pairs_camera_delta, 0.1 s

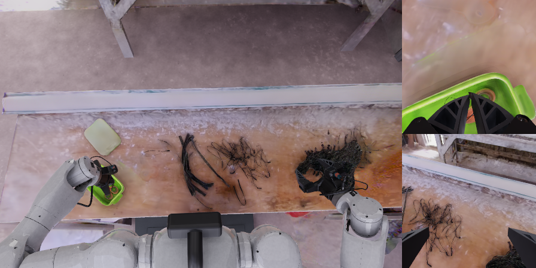R 385 120 1012, -34 -49 80, 91 -39 14, 89. L -375 194 1194, 14 26 96, 45 85 -29, 12. Camera 1271, 1 -33 -94

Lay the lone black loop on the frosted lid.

L: position x=+42 y=-48 z=+4 rotation rx=+0.4 ry=+3.3 rz=+7.8 grip=-1
